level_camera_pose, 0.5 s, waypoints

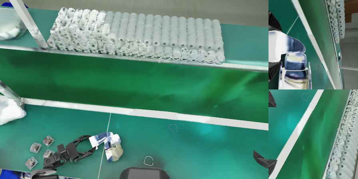R 580 868 189, -37 57 73, 89 -2 47, 94. L -229 1034 239, 81 28 51, 54 0 -84, 61. Camera 1096, 0 87 49, 100 0 0
R645717297463557573589498547094 L443759310581528551554500416061

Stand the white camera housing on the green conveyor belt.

L443753309581528551554500416020
